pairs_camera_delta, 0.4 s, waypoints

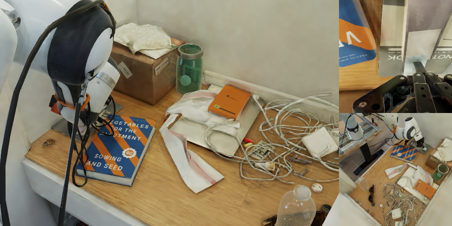R -233 -31 1052, 9 34 94, -92 -34 21, 0. Camera 662, 0 -78 -62

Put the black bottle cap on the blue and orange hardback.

position x=+1 y=-14 z=-16 rotation rx=-1.4 ry=-0.2 rz=+0.4 grip=-1
